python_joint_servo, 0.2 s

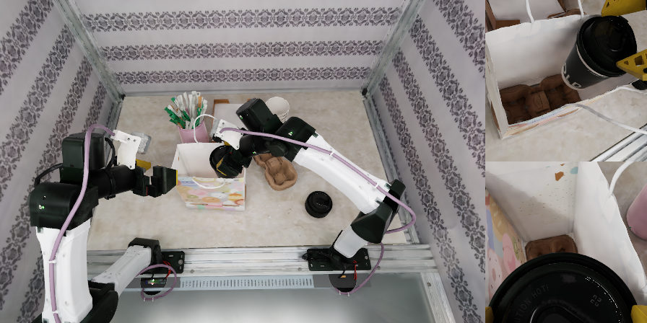R joints 50 93 100 -55 -18 -18, 234 53 298, 19 69 -70, 96 -26 0, 70. L joints -8 54 95 -87 28 -1, 149 203 372, 54 -54 -64, -43 -84 34, 93. Camera -161 0 948, 50 1 -87, -1 -100 -1
right.servo_j([0.877, 1.617, 1.750, -0.961, -0.311, -0.308])
right.gripper.move(0.070)
left.servo_j([-0.147, 0.937, 1.655, -1.519, 0.492, -0.014])
left.gripper.move(0.093)

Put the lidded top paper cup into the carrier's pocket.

right.servo_j([0.868, 1.602, 1.695, -0.939, -0.339, -0.341])
right.gripper.move(0.064)
